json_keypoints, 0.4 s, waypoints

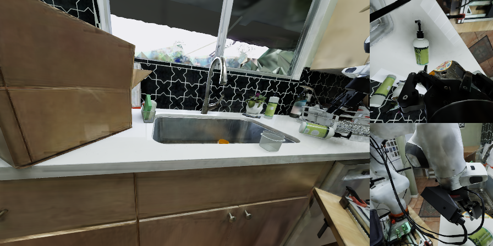R 410 176 140, -1 31 -95, -100 7 4, 88. Camera -430 471 213, 81 49 -33, 55 -83 10
{"arm": {"points": [411.8, 138.8, 254.7, 464.1, 171.8, 138.6, 356.6, 179.5, 142.4]}}

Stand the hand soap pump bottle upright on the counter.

{"arm": {"points": [424.6, 110.0, 250.8, 480.3, 146.2, 137.2, 372.7, 154.1, 138.2]}}
